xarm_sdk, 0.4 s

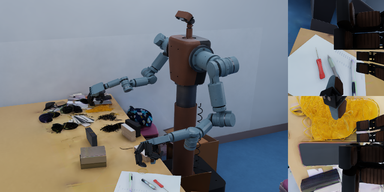R 546 -400 46, -29 -13 -95, -80 57 16, 42, tips -72 -72 109, -80 -123 116, -57 -136 114, -14 -81 60, 5 -92 53. L 501 597 106, 2 44 -90, 88 41 22, 47, tips -74 75 107, -79 132 114, -56 144 113, -12 83 61, 8 91 52. Camera 937 1743 893, -32 -88 -34, -94 34 0
right.set_servo_cartesian([545.9, -400.1, 45.6, 170.2, -15.7, -122.7])
right.set_gripper_position(245)
right.move_thumb(-72.5, -72.1, 108.7)
right.move_index(-79.6, -123.2, 115.8)
right.move_middle(-57.5, -136.2, 114.1)
right.move_ring(-14.1, -81.0, 60.4)
right.move_little(5.5, -91.9, 53.1)
left.set_servo_cartesian([500.7, 596.6, 105.5, 166.4, -22.4, 120.3])
left.set_gripper_position(273)
left.move_thumb(-73.9, 75.4, 107.0)
left.move_index(-79.2, 132.3, 113.9)
left.move_middle(-56.3, 144.2, 112.6)
left.move_ring(-12.1, 82.6, 61.4)
left.move_little(8.3, 91.3, 51.7)

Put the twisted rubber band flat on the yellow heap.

right.set_servo_cartesian([524.4, -383.1, 103.2, 170.9, -11.6, -128.2])
right.set_gripper_position(550)
right.move_thumb(-74.1, -61.6, 116.0)
right.move_index(-94.5, -152.8, 118.6)
right.move_middle(-71.7, -166.6, 115.3)
right.move_ring(-14.1, -80.9, 60.1)
right.move_little(5.5, -92.1, 53.6)
left.set_servo_cartesian([500.8, 596.7, 105.8, 166.4, -22.4, 120.3])
left.set_gripper_position(276)
left.move_thumb(-73.2, 76.0, 106.3)
left.move_index(-78.9, 131.4, 113.7)
left.move_middle(-56.2, 144.1, 112.6)
left.move_ring(-12.1, 82.4, 61.1)
left.move_little(8.3, 91.3, 51.8)
